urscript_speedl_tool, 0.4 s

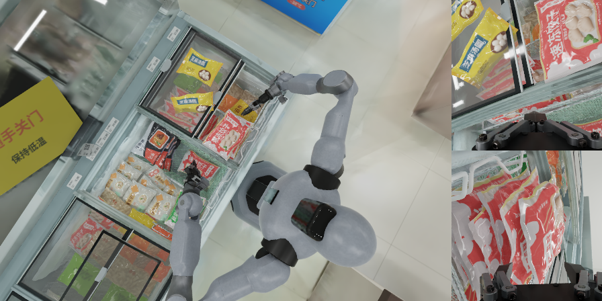R 124 1272 341, -78 31 -54, -26 -95 -18, 71. L -144 1132 59, -5 77 64, 63 52 -58, 0. Camera 1627, 2 99 10, 100 -2 0

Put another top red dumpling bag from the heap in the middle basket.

speedl(in_tool([0.024, -0.009, -0.014, 0.00, 0.00, 0.00]), a=5) # right
rq_move(56) # right
speedl(in_tool([0.021, 0.039, 0.043, -0.14, 0.03, -0.25]), a=5) # left
rq_move(255) # left
